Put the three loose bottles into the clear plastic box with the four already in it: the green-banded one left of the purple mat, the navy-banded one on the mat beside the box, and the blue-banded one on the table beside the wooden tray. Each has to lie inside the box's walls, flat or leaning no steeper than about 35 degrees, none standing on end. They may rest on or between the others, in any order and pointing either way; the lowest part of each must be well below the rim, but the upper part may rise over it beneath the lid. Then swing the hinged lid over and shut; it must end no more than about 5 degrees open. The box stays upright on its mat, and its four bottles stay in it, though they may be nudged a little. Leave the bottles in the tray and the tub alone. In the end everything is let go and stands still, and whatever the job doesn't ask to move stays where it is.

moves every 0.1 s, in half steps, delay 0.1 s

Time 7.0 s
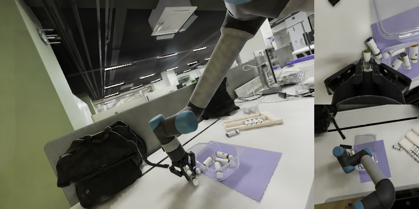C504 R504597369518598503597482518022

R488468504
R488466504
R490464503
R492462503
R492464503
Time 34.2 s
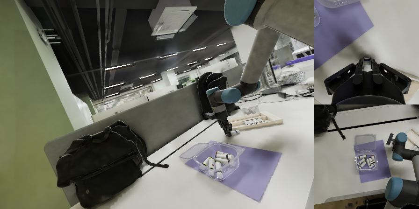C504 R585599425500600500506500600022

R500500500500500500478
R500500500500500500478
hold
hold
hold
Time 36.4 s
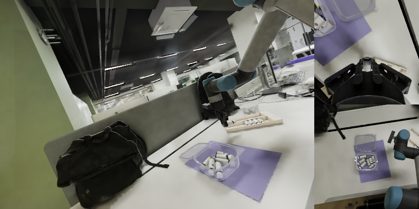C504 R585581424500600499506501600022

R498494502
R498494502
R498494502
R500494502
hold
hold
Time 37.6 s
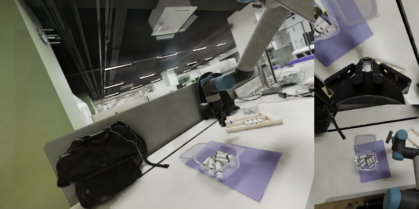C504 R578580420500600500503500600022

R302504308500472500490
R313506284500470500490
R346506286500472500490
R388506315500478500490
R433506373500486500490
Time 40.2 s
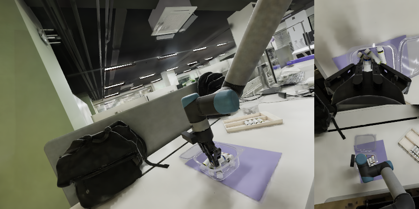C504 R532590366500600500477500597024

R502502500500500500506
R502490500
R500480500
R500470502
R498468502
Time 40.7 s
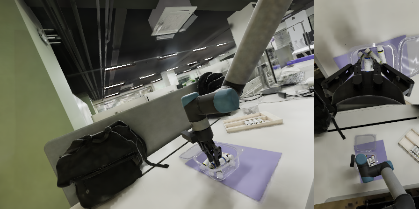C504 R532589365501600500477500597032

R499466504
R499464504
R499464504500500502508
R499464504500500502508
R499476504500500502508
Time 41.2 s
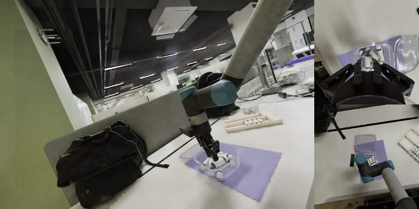C504 R533582365500600499477501597036

R499486504
R499494504
R499494504
R499494504
R498496502
hold
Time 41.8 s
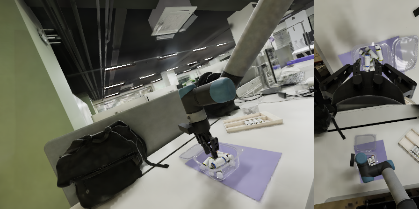C504 R532580366500600499477501597040

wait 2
R501498504500504500500
R504500516498514500500
R507500535496530502500
R511502553495546505500
R517504568493558507500
R522506580489568507500
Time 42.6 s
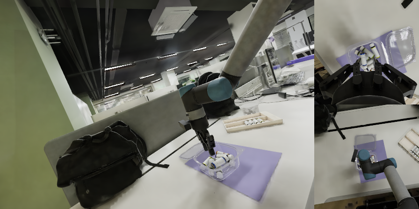C504 R534579373497600498497502600040

R528506591487576510500
R533506597485584510500
R539506598485586508500
R543506599483584508500
R546506595483580506500
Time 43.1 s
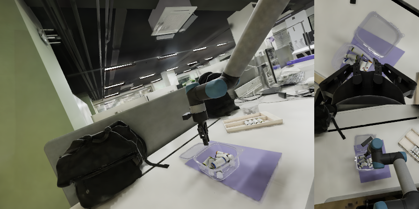C504 R540579393487599493555513583040

R548506589483574508500
R546506577485566506500
R541504565487556506500
R532504548488542504500
R520506530492526503500
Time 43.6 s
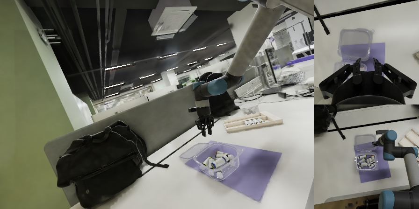C504 R550579412477597491587524542040

R510506513496512501500
R502506502
R500506500
R500506498
R500506498
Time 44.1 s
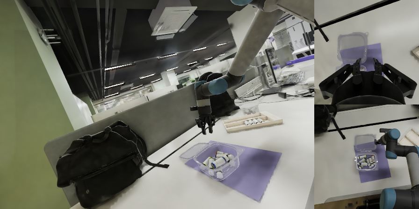C504 R552579415476597491590526534040

R500506498
R500506498
R500504498
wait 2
R498512498494500515500
R496522497488500530500
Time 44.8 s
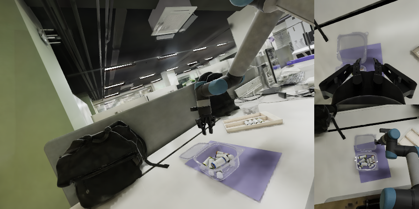C504 R552580414475596490590527534040

R494530497485500542500
R494528499485500542500
R496528499485500542500
R496528499483500542500
R496528497483500542500
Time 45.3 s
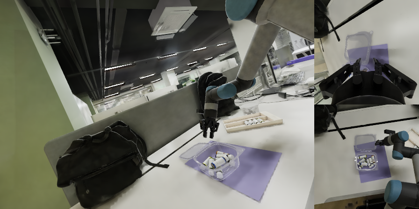C504 R550586414448583480578556529040

R496528499483500542500
R494524497485500540500
R492520499485500540500
R485512496491500525500
R479510495496500513500
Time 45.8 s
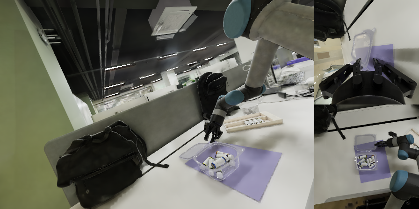C504 R548591413425560471556580521040

R475502493502500502500
R473496493504498501500
R479482497515490506500
R484474498525482509500
R492466501532478512500
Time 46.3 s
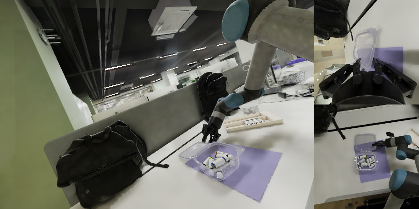C504 R543591411423557471551582526040

R494464499530478510500
R500464498530476512500
R499468496534476512500
R501466496536474514496
R503466496536474514500
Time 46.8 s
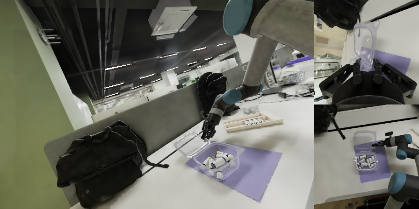C504 R543585410423557471537576553040

R505466493536474514494
R505468491536474514500
R506470487536474514500
R508472487536474514500
R510476485536476514500
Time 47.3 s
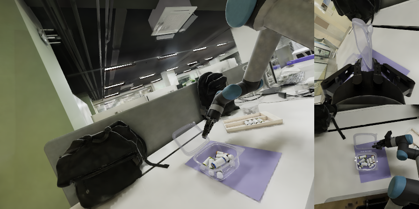C504 R543579408423557470516561578034

R510478485536476514500
R512482480536474514500
R512482480536474514500
R511484478534474512500
R511486478534476512500
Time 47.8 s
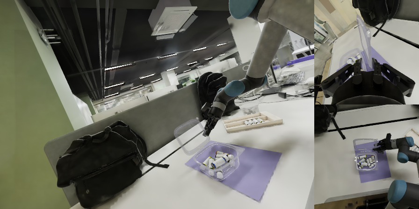C504 R545575403423557471493538592034

R511488476536474514500
R513488474536474514500
R511490474536474514500
R513490474534476514500
R511494474536474514500
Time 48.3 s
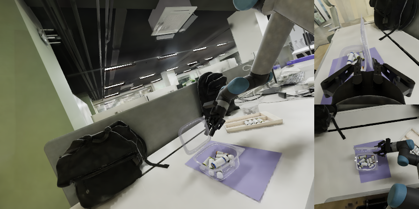C504 R547574398424557471471510595034

R513492476536474514500
R511494474536474514500
R513496474534476514500
R511498472536476514500
R513498474536474514500
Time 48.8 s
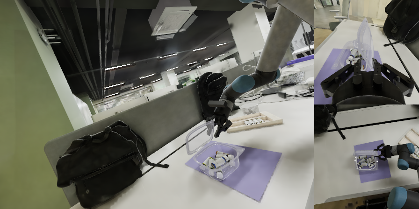C504 R550573391423557471453482587034

R511500474536474514500
R513502474536474512500
R513504472536476512505
R513504472536474514505
R513506474534474514506
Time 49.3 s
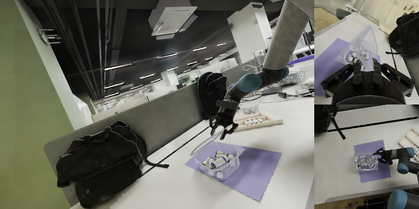C504 R552574385424558471441455567037

R513506474534474514500
R513506474536476514500
R513506474536476514500
R513506478534476512500
R516504482532476512500
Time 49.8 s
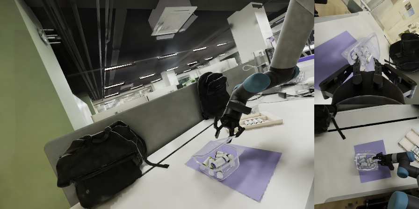C504 R554577379423557471436434539040

R521502489525482509500
R524500495519488508500
R527498503513492504500
R525498505511492505500
R527494509508494503500
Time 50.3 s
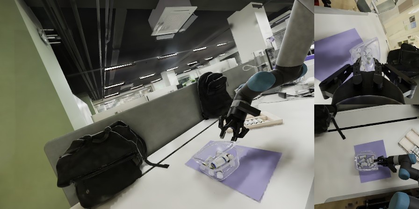C504 R559578377423557471437425520040

R527492509506498501500
R530488512
R528486513
R520488512
R519486510500500500506
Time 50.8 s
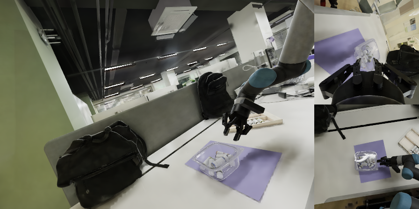C504 R565576378423557471437424517040

R522484511500500500506
R526476513502500500519
R522474513502500500514
R520470512502500500526
R520470512502500500514
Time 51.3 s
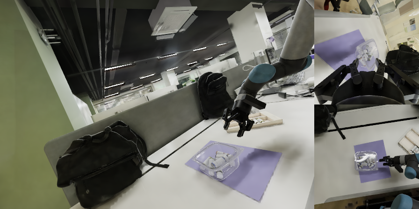C504 R569573380423557471437424517059

R520468512502500500525
R520468512502500500514
R513478508502500500513
R507488505
R502496504
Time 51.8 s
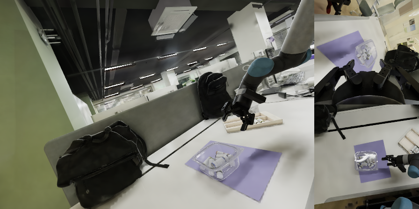C504 R572567381424557471437424517085

R501496504
R501496504
hold
hold
hold
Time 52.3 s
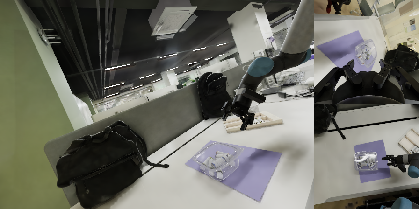C504 R572567381424558471437424516085

hold
hold
hold
hold
hold
